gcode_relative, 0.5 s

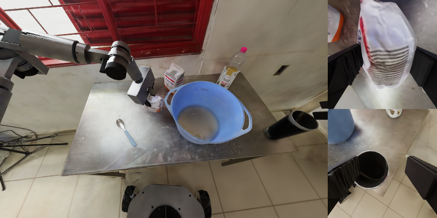R 548 -574 218, 41 39 -82, 64 -77 -5, 72. L 654 99 120, 18 -15 -97, -94 28 -21, 60. Base. Head 3 57. Camera 298 1 579, 54 5 -84, 5 -100 -2

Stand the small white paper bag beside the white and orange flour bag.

T2 G91 G1 X1.2 Y-0.7 Z11.7 A-0.1 B0.0 C0.0 S19.0
